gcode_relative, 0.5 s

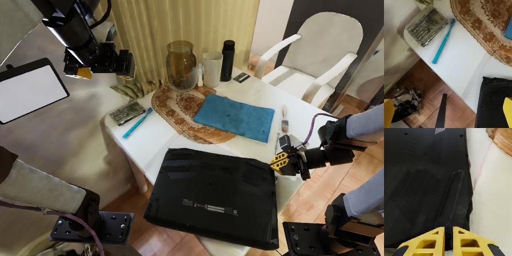R 198 -206 45, 8 85 -53, 99 -10 -1, 3. L 275 260 314, 45 2 -89, 2 -100 -2, 93. Camera -152 12 592, 67 7 -74, 6 -100 -3

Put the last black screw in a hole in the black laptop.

T1 G91 G1 X0.2 Y-0.2 Z-1.7 A0.0 B-0.1 C0.0 S0.0
T2 G91 G1 X0.0 Y0.0 Z0.0 A0.0 B0.0 C0.0 S93.0
